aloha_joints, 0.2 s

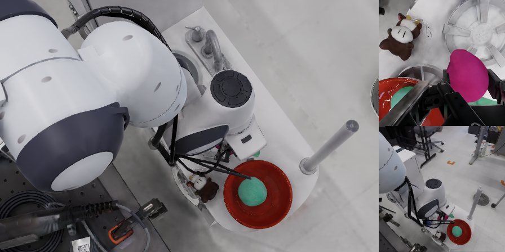R joints 2 71 -6 -97 8 170 38, 583 -51 109, 3 -6 -100, 71 71 -2, 48. Camera 373 -220 1232, 13 21 -97, 85 -53 0
[0.039, 1.235, -0.098, -1.695, 0.132, 2.962, 0.663, 0.55]

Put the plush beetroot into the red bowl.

[0.080, 1.203, -0.191, -1.759, 0.108, 3.034, 0.650, 0.09]
